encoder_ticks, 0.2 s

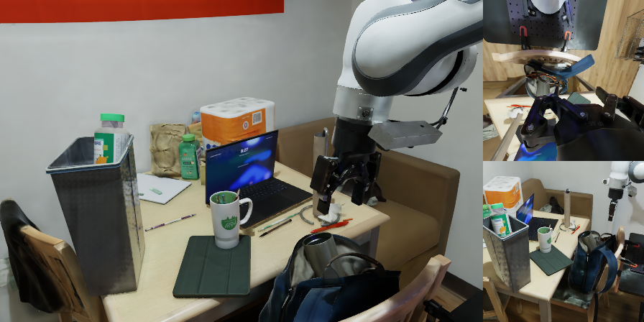R joints 7 -43 1 -162 10 121 0, 311 75 301, 2 15 -99, -2 99 15, 89. Camera -45 495 612, 79 -48 -37, -53 -85 -4
2127,1557,2061,206,2160,3427,2049,89

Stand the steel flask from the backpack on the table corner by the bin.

2056,1766,2105,258,2080,3572,2117,89
